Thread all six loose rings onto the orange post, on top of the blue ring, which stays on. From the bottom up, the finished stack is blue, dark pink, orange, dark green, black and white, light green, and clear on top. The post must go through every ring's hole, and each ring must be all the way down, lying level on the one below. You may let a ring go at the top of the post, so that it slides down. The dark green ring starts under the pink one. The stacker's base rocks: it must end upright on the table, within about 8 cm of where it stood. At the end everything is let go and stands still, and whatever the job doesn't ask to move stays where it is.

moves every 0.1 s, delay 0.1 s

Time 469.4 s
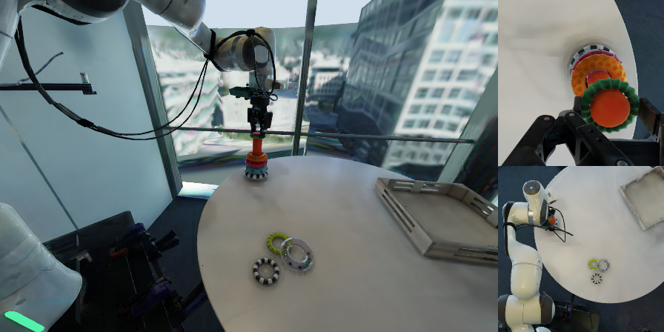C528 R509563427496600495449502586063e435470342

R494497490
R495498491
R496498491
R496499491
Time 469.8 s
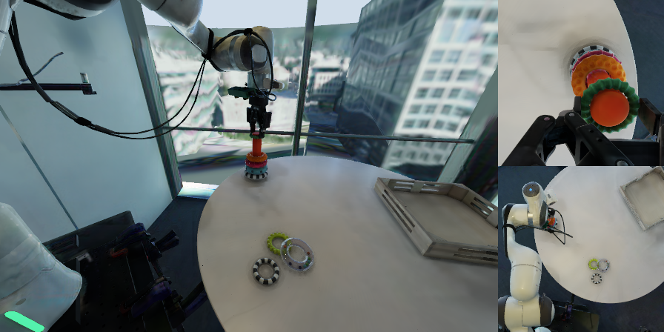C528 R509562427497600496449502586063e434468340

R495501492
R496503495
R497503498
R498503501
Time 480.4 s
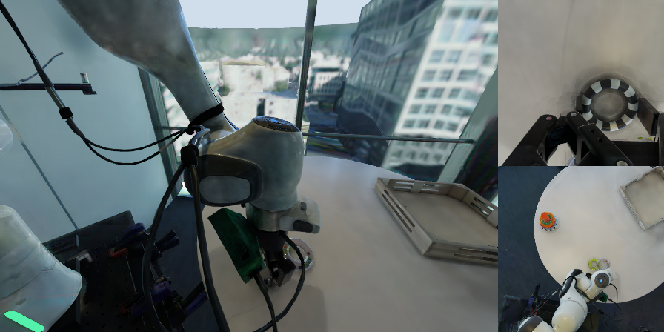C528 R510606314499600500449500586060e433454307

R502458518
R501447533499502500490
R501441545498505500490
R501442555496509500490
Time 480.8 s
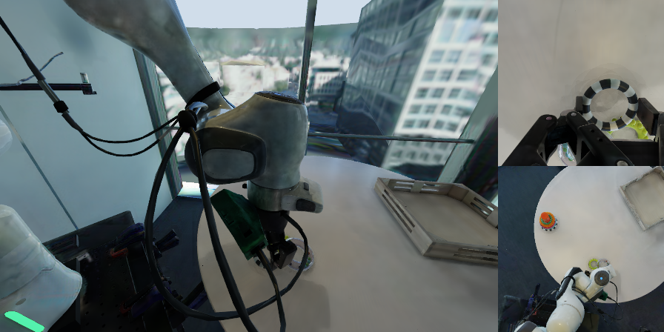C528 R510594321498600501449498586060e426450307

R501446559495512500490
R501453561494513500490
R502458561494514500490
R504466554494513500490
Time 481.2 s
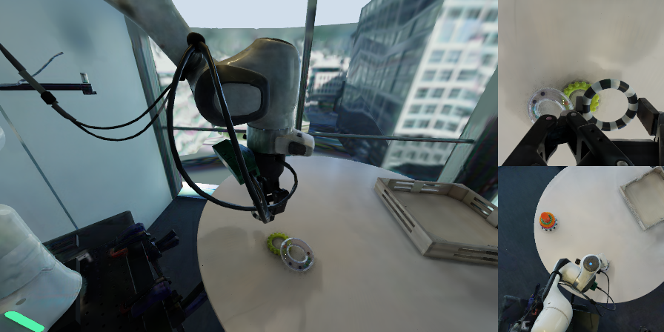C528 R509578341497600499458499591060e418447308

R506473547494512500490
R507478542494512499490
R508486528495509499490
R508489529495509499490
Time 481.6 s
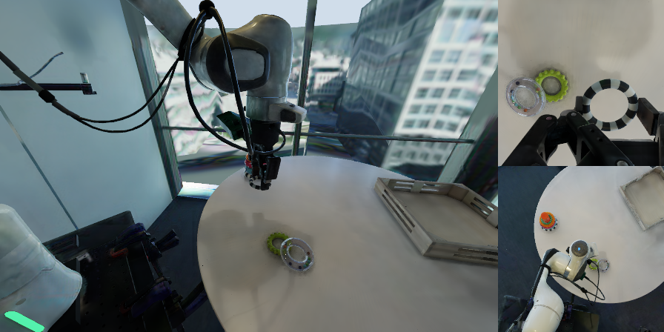C528 R508569355495600497467501594060e416447311

R509490533494509499490
R509488539494510500490
R510492533494508499490
R511493535495508499490
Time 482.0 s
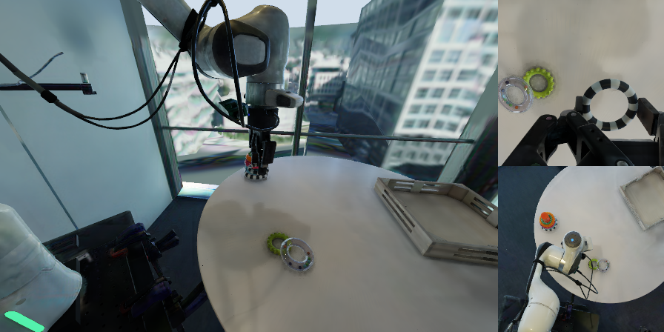C528 R507564365494600496473503596060e416447313

R511493537494509499490
R511492542494510499490
R511495534494508499490
R512496536494509499490
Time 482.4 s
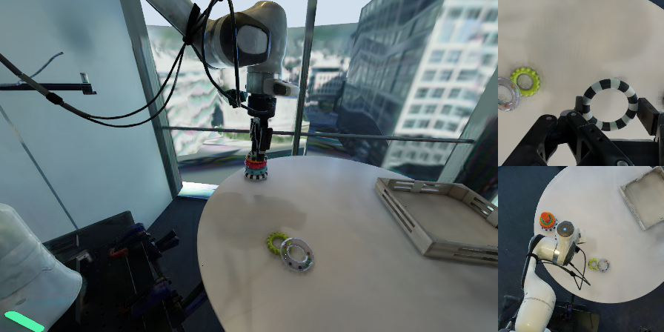C528 R507560376493600494479504598060e419449317

R512496538494509499490
R512494544494510499490
R512497536495508499490
R512498538495509499490
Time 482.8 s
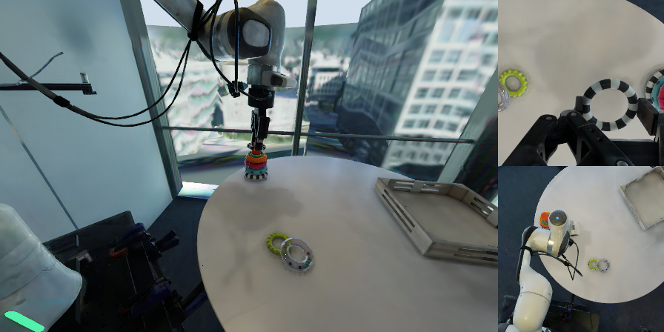C528 R506556387491599493486506599060e422451321

R513499540494510499490
R512498546494511499490
R512500539495509498490
R512502541495509498490
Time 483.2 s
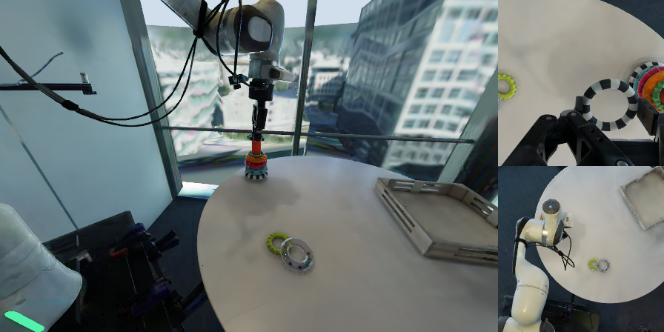C528 R506553398489599491492508599060e426455326

R512502543494509498490
R512502548494510499490
R512504540495509498490
R513507539495509498490
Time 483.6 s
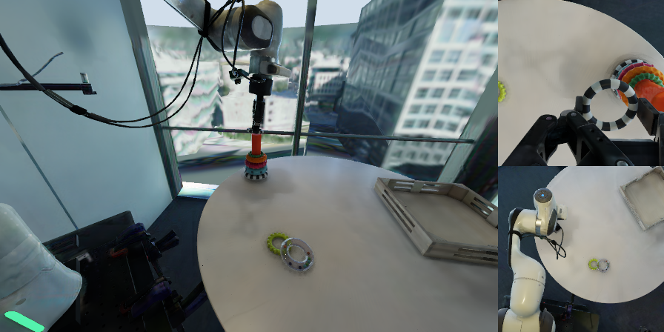C528 R506550409487599490498510599060e430460333

R513509535494510498490
R512510533494510498490
R511510530495509498490
R511513526495509498490
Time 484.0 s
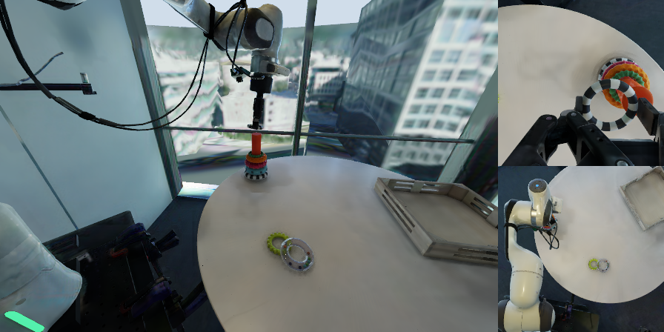C528 R506550417486598488504513599060e433466339

R510514522495509498490
R510514520496509497490
R509514518496508497490
R508514517496508497490
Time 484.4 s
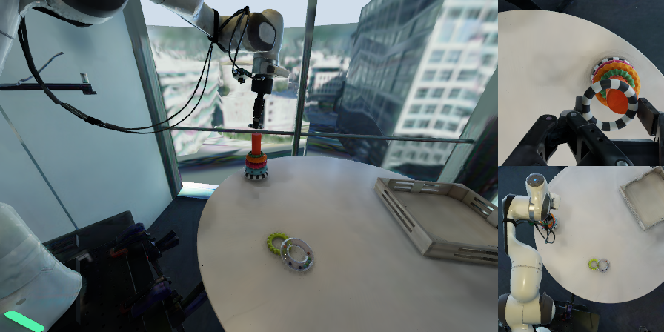C528 R507552421485598487509514599060e436471343

R507515514496507498490
R506517512496506498490
R506516510497505497490
R506514509497504497490
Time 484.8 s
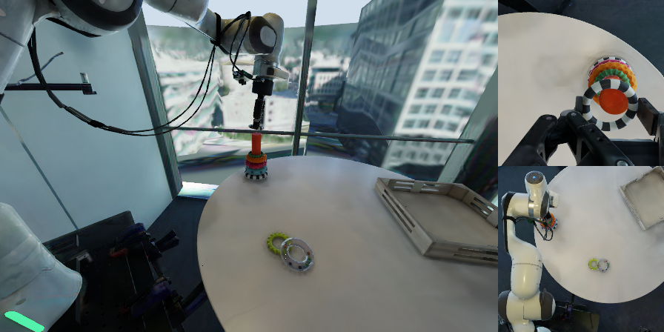C528 R508553423484598486512516598060e437474345

R505511508497504497490
R505509507497504497490
R505509506497504497490
R505510506497504497490
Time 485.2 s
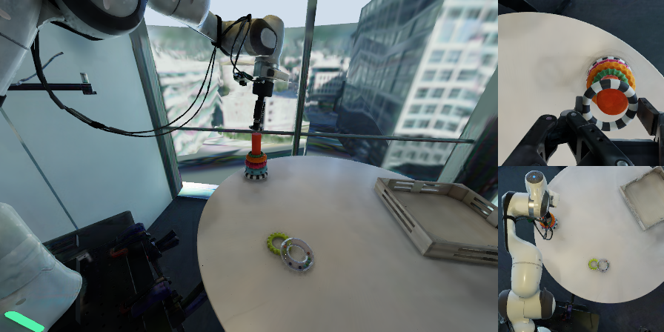C528 R508554424484598486513516598060e438476346

R504509504497503497490
R504507502498501497490
R504503500
R504500499
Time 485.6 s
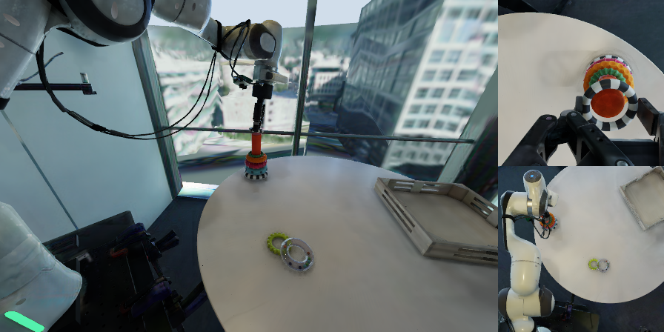C528 R508557426485598484515518597060e438478347

R503498499
R502499499
hold
hold
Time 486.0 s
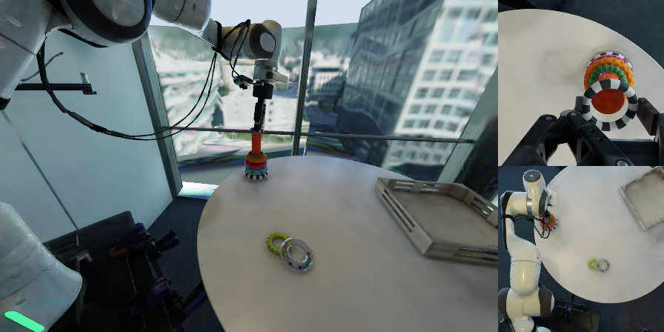C528 R509556425486598484516518597060e438478347

hold
hold
hold
R497503499
R495506500
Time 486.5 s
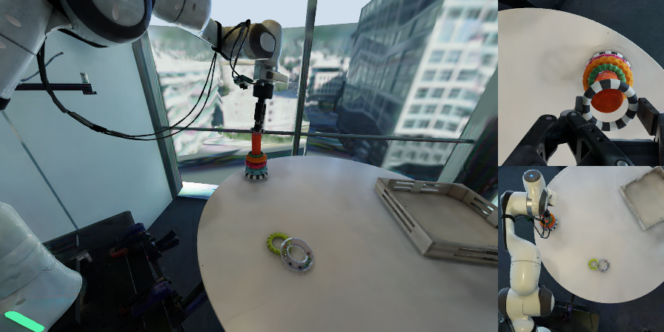C528 R509556426487598485516517597060e438478347

R493507497
R491507495
R490505494
R490503493
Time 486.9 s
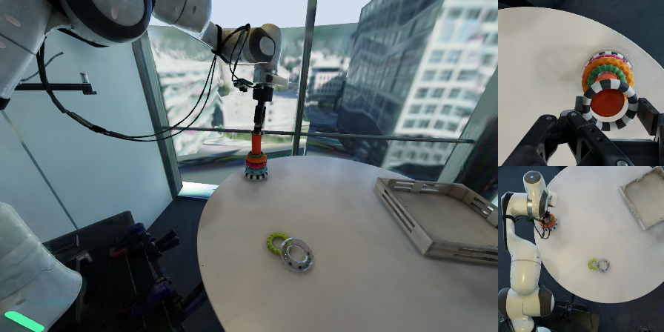C528 R509560425487598485515517597060e438477347

R491502494502500499490
R493502495503500498490
R494502497505500496490
R495503497507500494490
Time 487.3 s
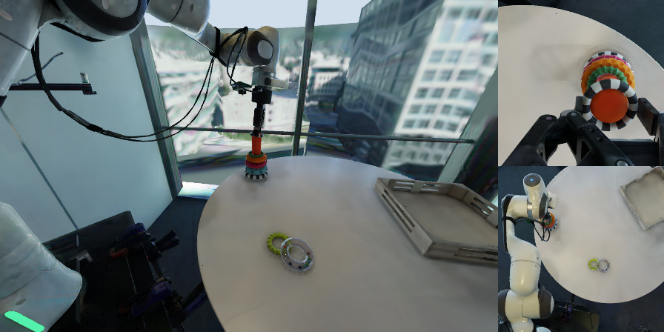C528 R509561426489599487516514598060e436474346

R496503497508500494490
R495502495507501494490
R494500493505501496490
R493498492503501498490
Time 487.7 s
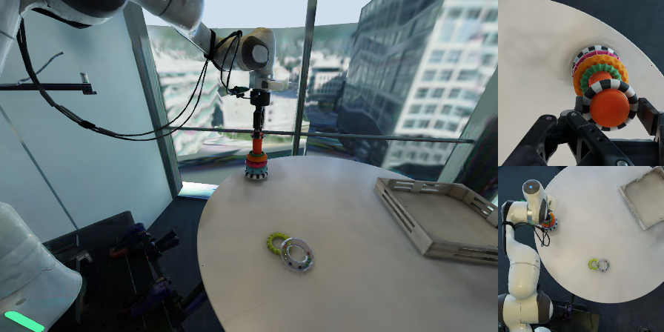C528 R509563427496600495516506599060e434470343

R493497492
R494496494
R496497495
R496497496
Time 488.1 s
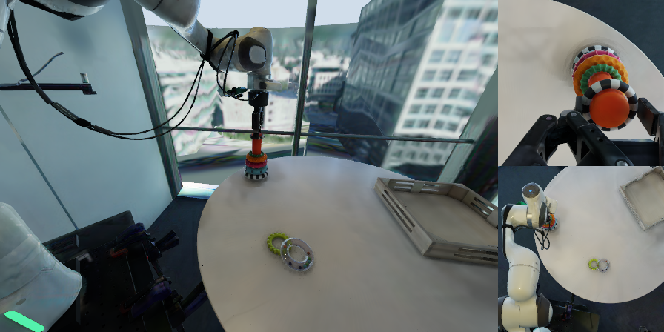C528 R509563426497600496516505599060e432467341

R497497496
R497498498
R498499500
R498500501
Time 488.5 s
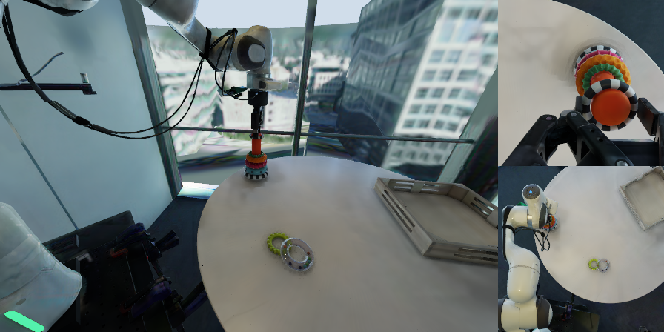C528 R508562425497600496517505598060e432466341

R499501502
R499501502
hold
hold
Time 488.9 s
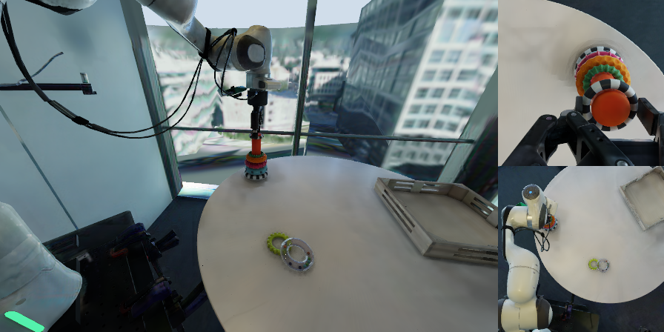C528 R508562425497600496517504598060e431466340

R500501501500500501527
R500501501500500501527
R501491498500500501527
R501481495500500500520
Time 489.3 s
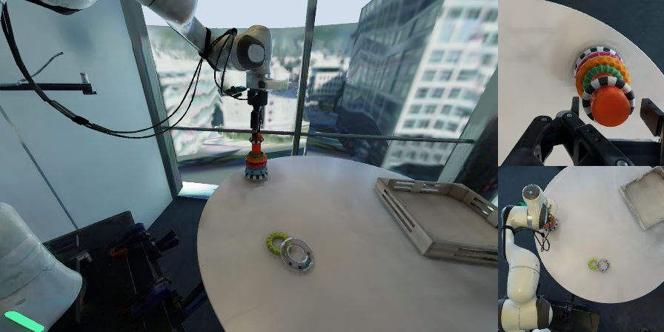C528 R508562425497600496517504598076e431466340

R503474482500500500510
R503469469
R501473464
R500482456499500502500
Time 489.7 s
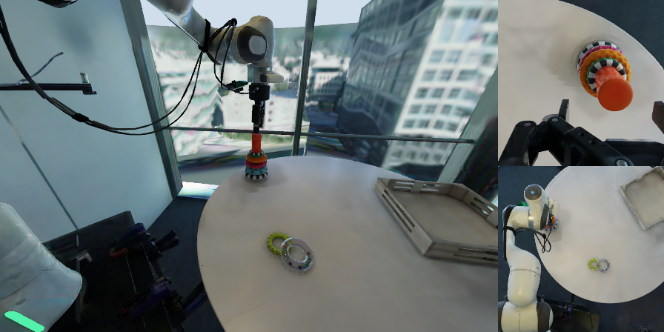C528 R510555420498600497519503598087e430463336

R499492452499500502500
R499498447499501501500
R498500459
R499503460500501500500
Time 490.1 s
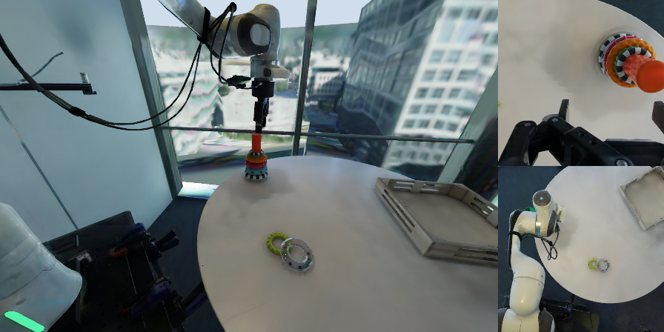C528 R512554407497600496523505597087e428458330

R500506459501502500500
R502510455501503499500
R502507463
R501509462501502499500
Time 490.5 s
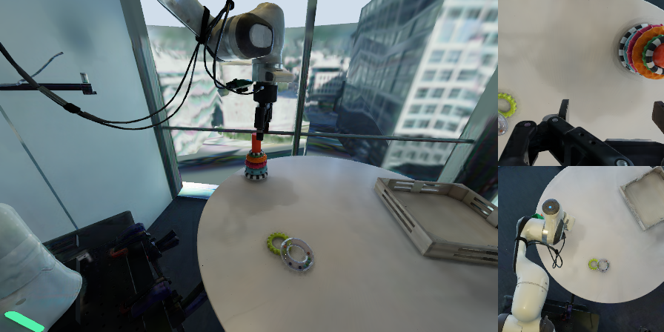C528 R513557396497600496528505596087e425454326

R501510462501503499500
R502513457501503499500
R502510466
R502511465502502499500
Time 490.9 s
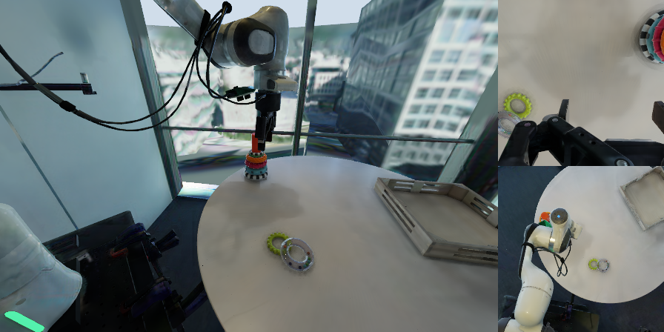C528 R514561385497600496534505594087e424452322

R502513464502503499500
R503516460502503499500
R502512468
R503513467501502499500
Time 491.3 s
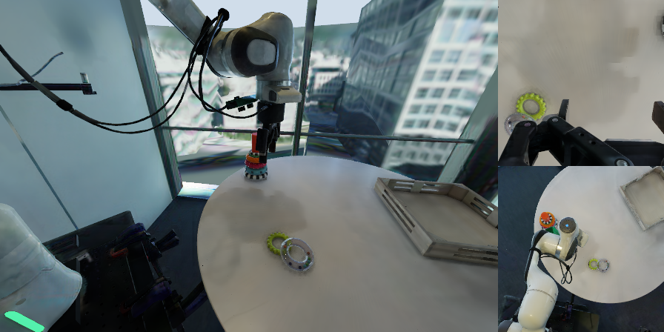C528 R515566374497600497539504592087e423451319

R503515466501503499500
R504518462501503499500
R503513470
R504514469501502499500
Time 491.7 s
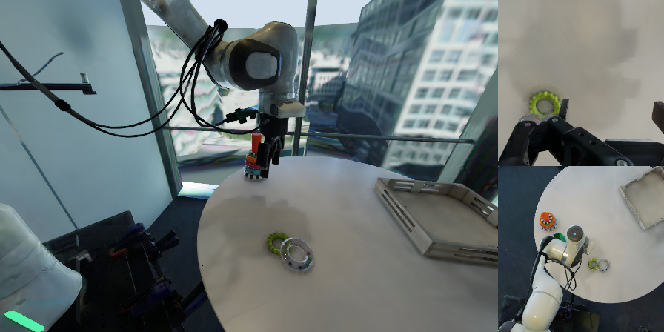C528 R516573364497600497545504589087e423451317

R504516468502503499500
R505520464502503499500
R504515471
R505518470501502499500
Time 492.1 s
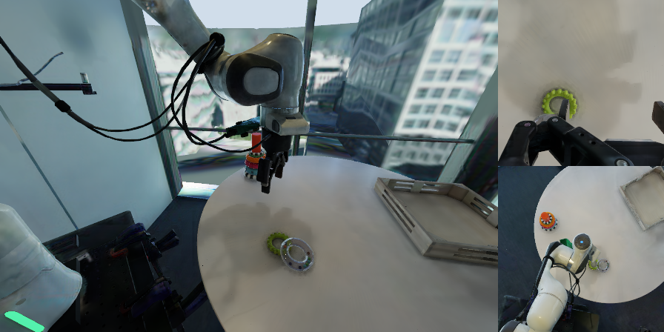C528 R517579354497600498550503587087e424451315

R507520470501502498500
R508525467501503498500
R508521473
R508522475500502499500
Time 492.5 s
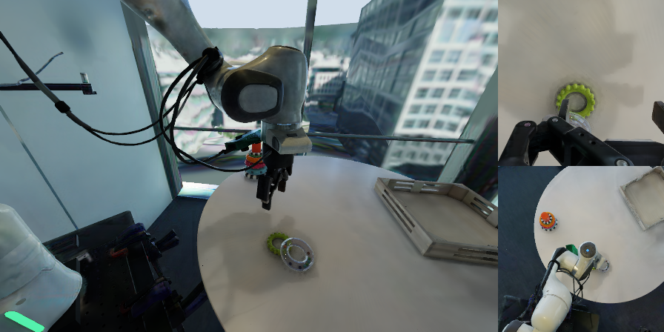C528 R518585345499600499555501583087e426451314

R508520479500502499500
R509520480500502499500
R508517483500502499500
R509514485500502499500
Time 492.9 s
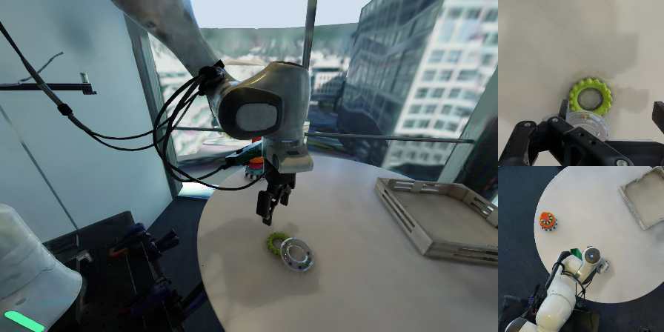C528 R518590339499600499559501581087e428452314

R508512488501502499500
R508510490501502499500
R508509490500502499500
R508509491
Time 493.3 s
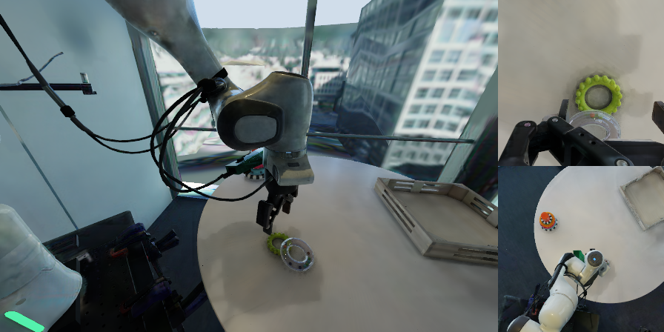C528 R519593336499600500563500578087e430453314

R507506493
R507507494500500500500
R507507493
R508506493
